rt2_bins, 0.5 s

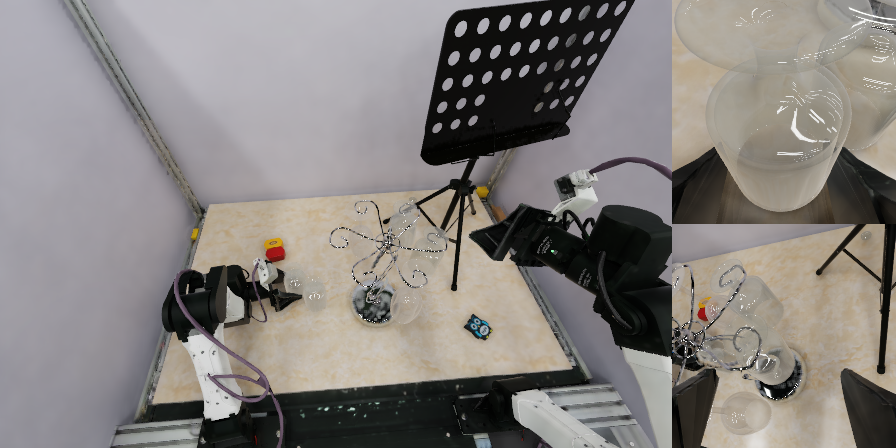R 251 -245 402, 91 27 -32, 12 -90 -41, 86. L 371 185 28, 27 -96 -8, -96 -27 4, 67. Camera -60 75 845, 64 -3 -77, -7 -100 -2

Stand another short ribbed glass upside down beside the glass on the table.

0 128 128 128 128 128 128 2 128 128 120 128 126 127 101
